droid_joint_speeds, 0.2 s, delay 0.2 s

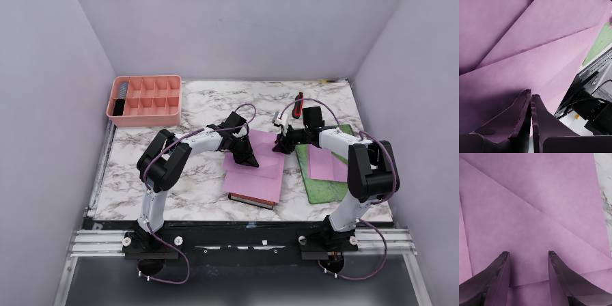R joints 9 99 56 -13 -44 -46, 359 -146 75, 28 76 -59, 93 -36 -1, 31. L joints -39 116 75 -18 32 -55, 281 -64 68, 2 -68 -73, 11 -72 68, 0. Camera -175 52 946, 49 -2 -87, -1 -100 1

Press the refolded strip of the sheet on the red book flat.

[0.00, 0.00, 0.00, 0.00, 0.00, 0.00, 0.66, 0.05, -0.22, 0.13, -0.28, 0.14, 0.03, 1.00]
